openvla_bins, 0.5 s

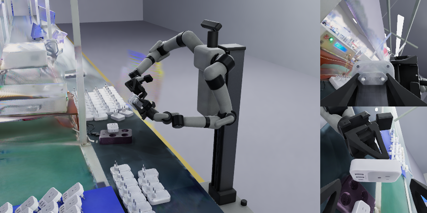R -127 -65 1906, 15 57 -81, -53 -65 -55, 89. L -128 -25 1836, -77 -57 28, 63 -74 22, 34. Camera 819, 0 -94 -34

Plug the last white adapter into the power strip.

128 128 128 128 128 128 254 125 124 136 131 128 132 0
